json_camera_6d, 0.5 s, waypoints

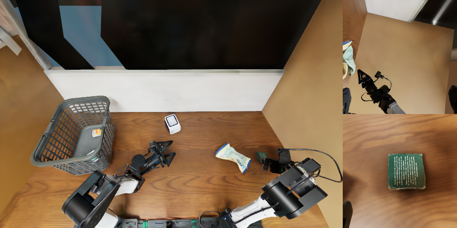R 579 275 803, 9 -4 99, 99 10 -9, 97. L 3 179 716, 82 -46 34, -19 -78 -60, 88. Camera 871, 1 -67 -74
{"right": {"position": [0.579, 0.275, 0.803], "rotation": [0.098, -0.994, -0.052, 0.991, 0.103, -0.089], "gripper": 0.097}, "left": {"position": [0.003, 0.179, 0.716], "rotation": [-0.538, -0.432, 0.724, -0.187, -0.776, -0.602], "gripper": 0.088}}

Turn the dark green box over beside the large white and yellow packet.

{"done": true}
